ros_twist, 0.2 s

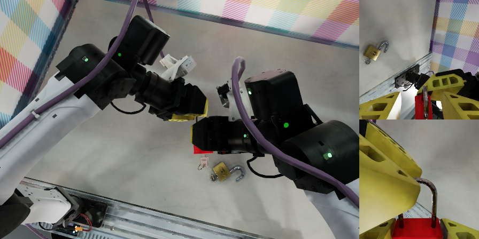R 250 -13 276, 4 64 -77, 30 -74 -60, 38. L 290 11 281, -5 -82 -58, 8 -58 81, 36. Camera 142 16 748, 26 6 -96, 23 -97 1

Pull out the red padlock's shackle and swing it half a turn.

right_twist: {linear: {x: 0.002, y: -0.001, z: 0.000}, angular: {x: 0.00, y: 0.00, z: 0.00}}
right_gripper: {position: 0.000}
left_twist: {linear: {x: -0.001, y: 0.001, z: 0.002}, angular: {x: 0.00, y: 0.00, z: 0.00}}
left_gripper: {position: 0.036}
